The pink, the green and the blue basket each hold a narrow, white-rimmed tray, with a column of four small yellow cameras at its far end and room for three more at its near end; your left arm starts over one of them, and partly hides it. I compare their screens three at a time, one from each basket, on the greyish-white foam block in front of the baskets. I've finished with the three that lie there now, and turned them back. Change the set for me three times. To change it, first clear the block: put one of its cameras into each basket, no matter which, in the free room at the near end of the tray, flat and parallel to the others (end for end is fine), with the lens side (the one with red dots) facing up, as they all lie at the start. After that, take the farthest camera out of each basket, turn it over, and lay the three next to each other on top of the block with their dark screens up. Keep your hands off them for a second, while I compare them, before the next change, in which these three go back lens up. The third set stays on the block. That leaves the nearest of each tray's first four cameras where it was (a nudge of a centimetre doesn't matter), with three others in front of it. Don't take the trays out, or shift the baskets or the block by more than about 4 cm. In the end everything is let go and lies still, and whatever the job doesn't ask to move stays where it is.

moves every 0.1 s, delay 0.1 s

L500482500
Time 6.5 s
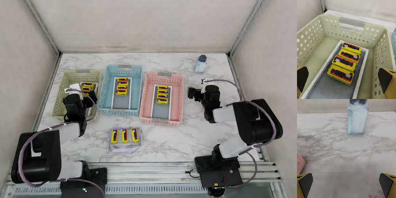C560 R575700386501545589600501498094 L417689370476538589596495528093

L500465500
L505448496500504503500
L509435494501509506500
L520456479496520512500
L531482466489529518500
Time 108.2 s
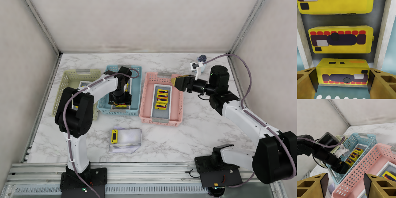C560 R530655367415522548550560562050 L466710364496600508600504498060

L499502500
L499503504501499499490
L499503508503498498490
L499503513505497498490
L499502517507497497490
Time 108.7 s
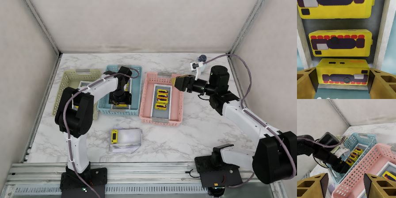C560 R530655367415522548550560562050 L467710366497599510600504498060

L499502516506497497490
L498503514505497498490
L497503510503497498490
L495503507502497499490
L495502505501497499490
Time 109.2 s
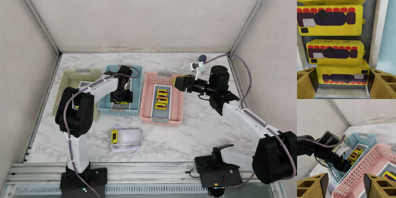C560 R530655367415522548550560562050 L468710370499599516600501498060

L495502504
L495502504
L495502504
L495502503
L497501502
L499500500500499499514
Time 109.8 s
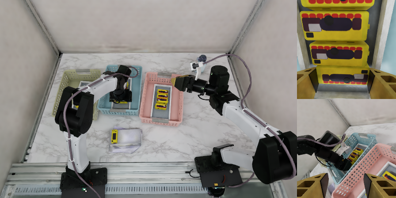C560 R530655367415522548550560562050 L467711371499599517600501500060

L501500499500500500513
L501500499500500500510
hold
hold
hold
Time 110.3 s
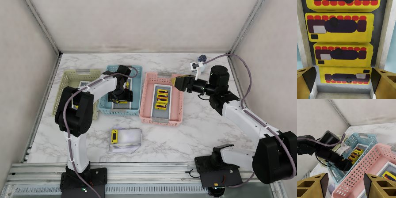C560 R530655367415522548550560562050 L466711371499599517600501501072

L501481500505500498500
L501462501510500496500
L502432502517500493500
L503404506525500491500
L504394506527500489500
L502402499525501490500
L501434479515501492500
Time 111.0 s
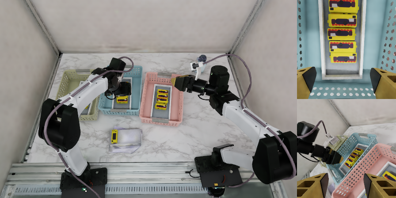C560 R530655367415522548550560562050 L467687372507592538600492500072

L500459462507501493500
L500482436499502494472
L501492419494502493472
L503495408492503492486
L503495405492503491500
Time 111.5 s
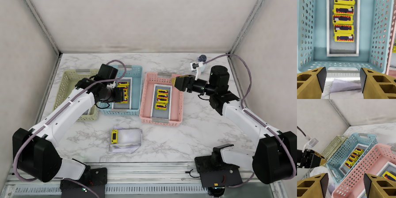C560 R530655367415522548550560562050 L464677353512590542599486500045

L502498408491502491500
L501501411490502492500
L501513430485501497500
L500524445481500502500
L500532466479499507500
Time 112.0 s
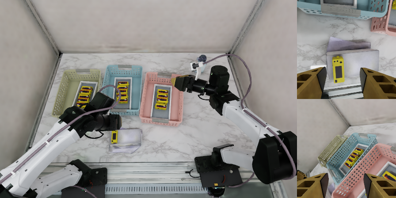C560 R530655367415522548550560562050 L464679322519593532598480499045

L501534479479499510500
L501521488486499506500
L502508491493500502500
L502497492
L502495493
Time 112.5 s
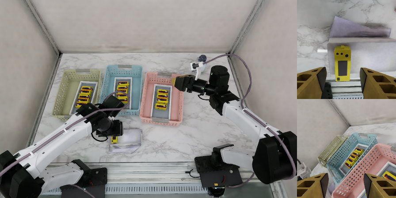C560 R530655367415522548550560562050 L464689317508599514600491504045

L502495493
L502495493
L502496494
L501497495
L500499496
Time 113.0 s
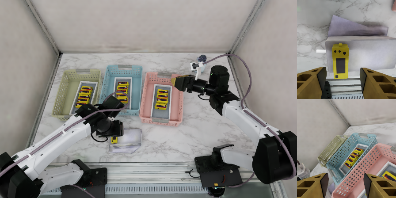C560 R530655367415522548550560562050 L465688316510598515599489503045

L499500497
L499500499
L500500500
hold
hold
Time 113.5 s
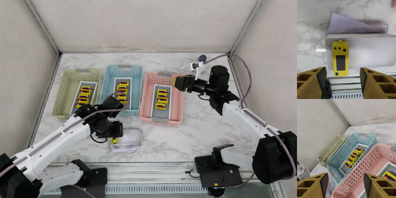C560 R530655367415522548550560562050 L465688315510599514599489503045

L499507499497500503500
L499514498494500505500
L499522497490500508500
L498529496487500510500
L498524496489500509500
L498517497492500506500
L499509499496500503500
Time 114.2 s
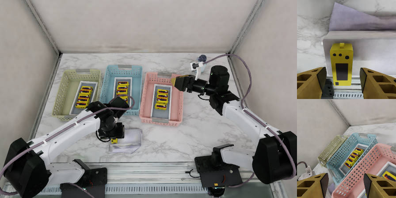C560 R530655367415522548550560562050 L464695314501600502600499504045

L499506499497500502500
L499505499
L499505499
L499505500
L499505500
L499504500
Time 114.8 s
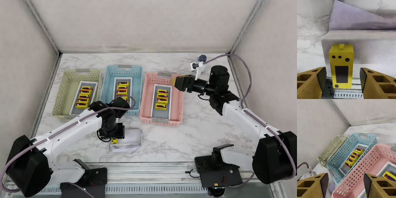C560 R530655367415522548550560562050 L464697314500600500600500503045

hold
L500500500500500500473
L500500500500500500473
L500500500500500500486
L500500500500500500493
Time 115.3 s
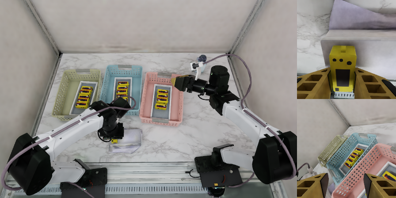C560 R530655367415522548550560562050 L464697314499600499600501503025

L500500500500500500493
L500500500500500500493
R499500500499500501540 L500482501509500494490
R499500500499500501540 L500463501517500487490
R494500499491498503524 L503444505527501479504
R490499499484497505505 L506434509533503474500
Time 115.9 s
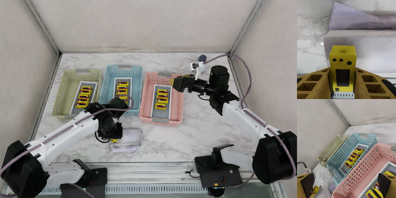C560 R530655367415522548550561561090 L464692314507599508600493503025

R482499498471495509500 L515446517531508473490
R475501496459493512500 L523458527529513474490
R468504491449490515500 L536464542532519471504
R465505487443488516500 L548459553538525466500
R464505485440487517500 L555450559545528461490
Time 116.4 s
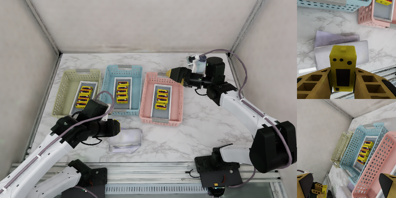C560 R525653370411526537540584536093 L469678319539585535592462489025

R464503484439487518500 L559438561550531458490
R465502482442487517500 L561429561554532457504
R467500481445487516500 L560423560556532456500
R464496474457485513500 L556421555557530457490
R461492468469484511500 L551419552558529456490
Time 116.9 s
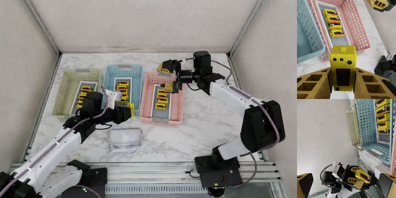C560 R513655367403524511521594474093 L486673338578546542562438452025

R467490470482485508500 L540422540552524461504
R476492476490488506500 L530429530546520467500
R487497487495492504500 L520439517538516474490
R492500492497494503500 L511445507532511480490
R494502494498494502500 L504448500527507486504
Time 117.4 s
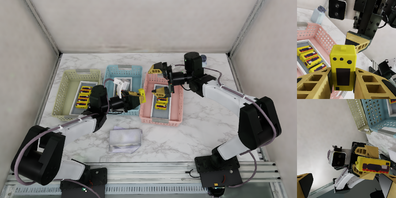C560 R504652360402517497517589458093 L498665351593510534534441426025

R494503493498494501500 L500452497522504490500
R494504493498494501500 L498462498517502492490
R495503494499495501500 L497469500514501494490
R491502488499493501500 L497472501512500495504
R488499483500492501500 L498477501510500496500
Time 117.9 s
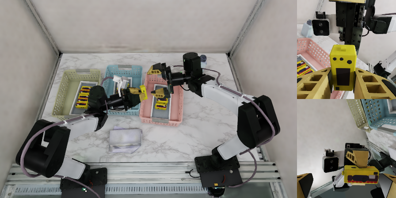C560 R503653359402517493518588456093 L499658350595498530525449418024

R484497477501491501500 L499481501508500497490
R483497474501491501500 L499484501506500498490
R489498482501494501500 L499489501504499498504
R495498491501497501500 L500494500
R500498498 L500497500501499500490
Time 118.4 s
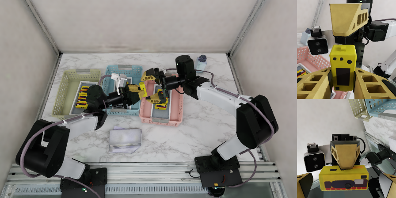C560 R497653351403516483522588458093 L498653351595493530523454414025

hold
L500500500500499500504
hold
L500500500499500500490
hold
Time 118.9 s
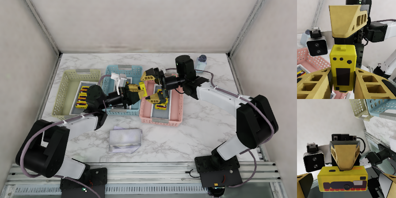C560 R497653351403516482522589459093 L498652350595492530523455414025

L500501500500500500504
hold
L500502500499500501490
R501501499500500500460
R501501499500500500460 L500502500499500500504
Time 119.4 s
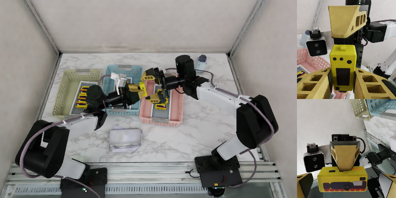C560 R497653351403515482521589459084 L498652350595492530523455414024

R501501499500500499478 L500502500
R501502499499500499492 L500500501500499500490
R501502499499500499492
R501502499499500499492 L500500501500499500504
R501502499 L500500501500499500527
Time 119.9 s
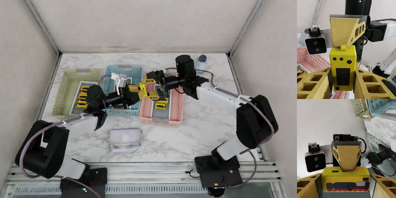C560 R496652351403515483521589460060 L499652350595493529523454414024

R501502499 L500500501500499500526
R501502499 L500500501500499500516
hold
hold
hold
